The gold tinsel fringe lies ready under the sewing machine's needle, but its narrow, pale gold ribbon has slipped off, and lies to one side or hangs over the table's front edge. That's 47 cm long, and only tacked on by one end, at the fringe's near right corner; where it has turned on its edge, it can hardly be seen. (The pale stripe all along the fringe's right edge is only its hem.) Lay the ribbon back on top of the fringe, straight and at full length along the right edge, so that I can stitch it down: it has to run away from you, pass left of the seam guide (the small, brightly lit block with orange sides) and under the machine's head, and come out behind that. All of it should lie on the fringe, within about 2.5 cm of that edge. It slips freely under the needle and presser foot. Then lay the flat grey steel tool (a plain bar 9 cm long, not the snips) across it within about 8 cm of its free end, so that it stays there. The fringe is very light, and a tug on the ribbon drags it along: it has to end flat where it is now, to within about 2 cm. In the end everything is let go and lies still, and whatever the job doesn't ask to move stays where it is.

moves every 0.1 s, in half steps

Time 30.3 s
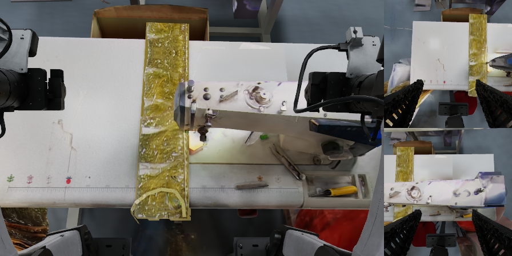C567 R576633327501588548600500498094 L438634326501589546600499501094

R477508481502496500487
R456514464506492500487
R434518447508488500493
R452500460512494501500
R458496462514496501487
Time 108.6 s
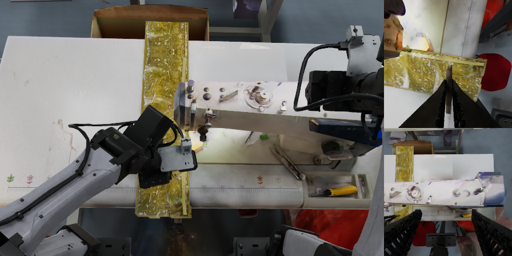C567 R576633327501588548600500498093 L497691305536593510516504401012

L420502502490506500500
L444500491490508500500
L454500500490512500500
L455500512492510498500
L445498532492506498500
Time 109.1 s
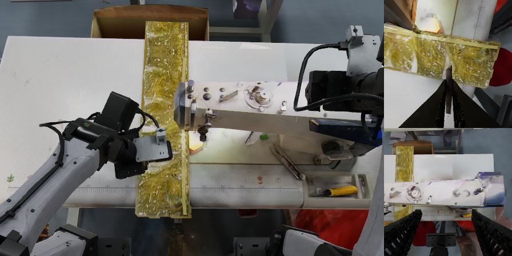C567 R576633327501588548600500498093 L481692312534593511519505402012

L452498550492506498500
L467494563494510496500
L475492571496510494500
L488494544496508494500
L492494546496508494500
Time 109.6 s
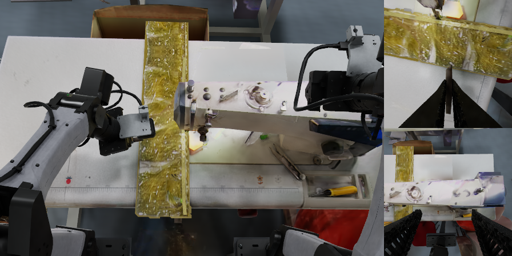C567 R576633327501588548600500498093 L473692325532594512518506402012

L496496554496506494500
L490496578498504494500
L496498554496502494500
L501498556496502494500
L505498566498502494500
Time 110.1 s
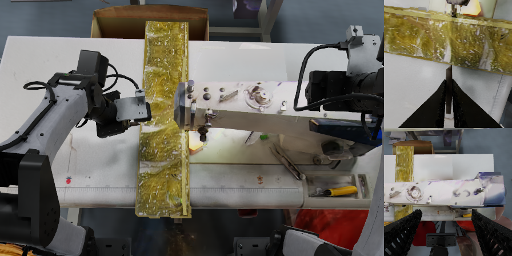C567 R576633327501588548600500498093 L470692337532594514517508402012

L504498586498502494500
L503502558496500494500
L509502556496500494500
L515502563496502494500
L518502585498502494500
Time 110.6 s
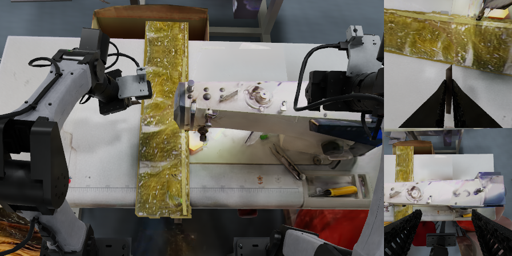C567 R576633327501588548600500498093 L470692353532593518517512402012

L518506555496502494500
L522510547494502494500
L530510553494502496500
L537508576496500496500
L530512549492500496500
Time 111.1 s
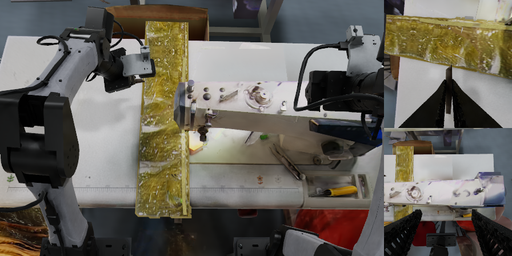C567 R576633327501588548600500498093 L472692369533592523517518403012

L538516540488500495500
L546520540488500497500
L554522556490500498500
L568530549490498498500
L572538539488498499500
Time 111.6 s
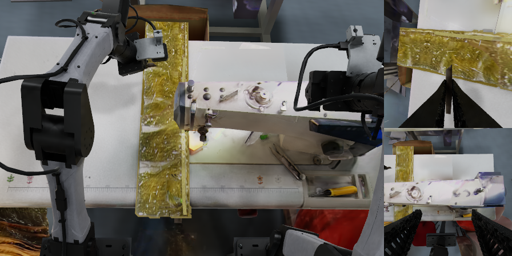C567 R576633327501588548600500498093 L479692380534591524516520403012

L571538529486496499500
L577542522486496499500
L578544512486494501500
L574544503486494501500
L554540496486494501500
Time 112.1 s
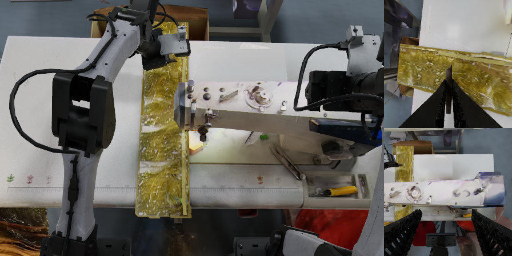C567 R576633327501588548600500498093 L495696387534591524515520403012

L542536496486494501500
L534534496488494501500
L534534498488494501500
L538536494488496501500
L538536494488498501500
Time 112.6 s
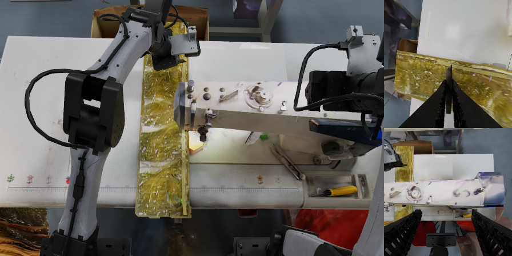C567 R576633327501588548600500498093 L501698389534591524516519403012

L530534491488498501500
L527534489488496501500
L525532489488496501500
L526532491488496501500
L524532491490498502500
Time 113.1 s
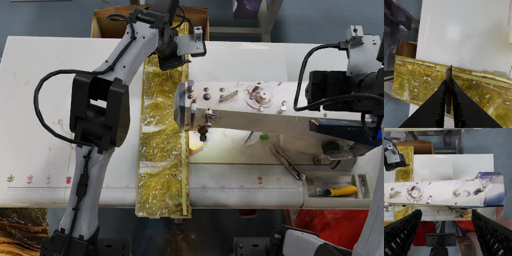C567 R576633327501588548600500498093 L504699389534591524517519403012

L517532489488498501500
L513530487488498501500
L511530488488498501500
L509530488488498501500
L511528488488498501500
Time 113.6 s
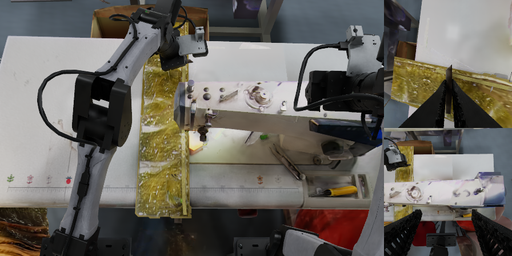C567 R576633327501588548600500498093 L505700390534591523517518403012

L509526486490498502500
L507516488492500502500
L504506492
hold
hold
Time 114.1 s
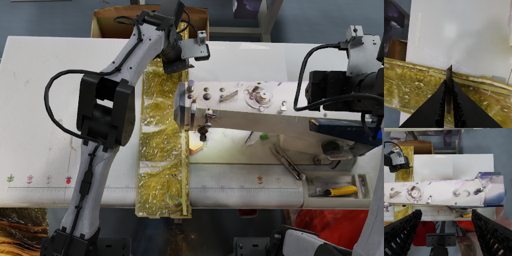C567 R576633327501588548600500498093 L506703388533592519517514402012

L500498504
L500498504
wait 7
L498506502
L498512502
L498518502
L498522502
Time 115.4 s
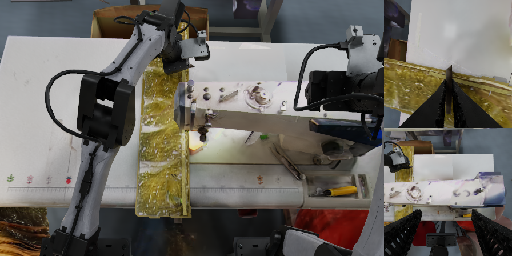C567 R576633327501588548600500498093 L506704388533592519517514402012

L498526502
L500530502
L500526502
L500524502
L500520502
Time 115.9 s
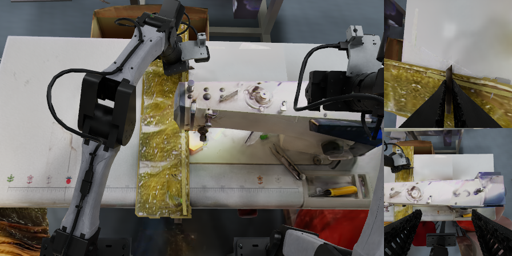C567 R576633327501588548600500498093 L506706388533593518517513402012

L500518504
L500516502
L500516502
L500514502
L500508502
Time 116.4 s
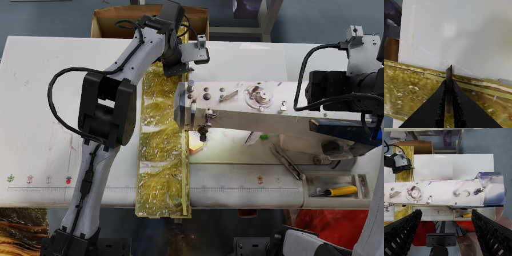C567 R576633327501588548600500498093 L506708388533593518517513402012

hold
hold
hold
hold
L500498500500500500514
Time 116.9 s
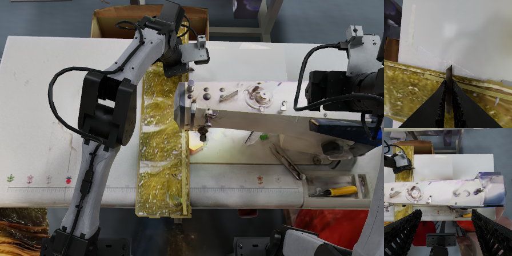C567 R576633327501588548600500498093 L507708388533592519517514402014

L500498500500500500513
L498498498500500500508
L498500494
L498500494
L498498494
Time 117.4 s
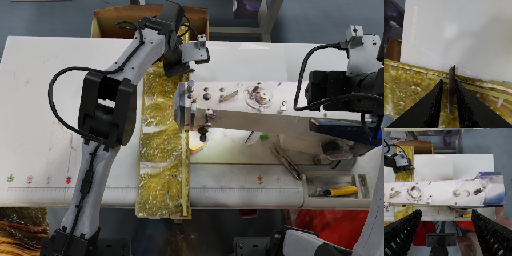C567 R576633327501588548600500498093 L507708389534592520517515403024

L498498494
L498498494
L496474494
L494448494
L484422489498498498500
L475396485498498494500
L449376476499494482514
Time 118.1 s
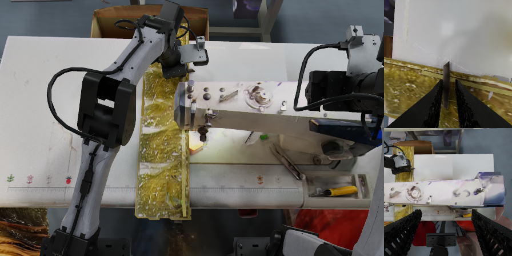C567 R576633327501588548600500498093 L505707385532593514517509402027

L423354470501490472514
L437372479505490474519
L435380475505492472512
L440396463501494470507
L434400445500496466513
